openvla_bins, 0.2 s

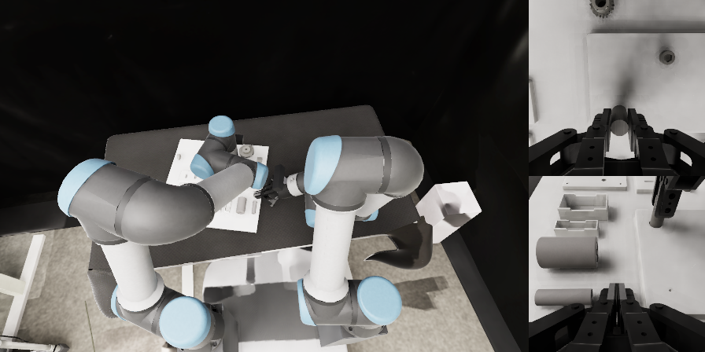R -21 71 1193, -77 24 59, 12 -86 50, 1. L -126 -1 1201, 1 52 85, 99 10 -8, 15. Camera 1085, -2 -51 -86

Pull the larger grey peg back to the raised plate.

128 128 128 128 128 128 0 128 128 128 128 128 128 0
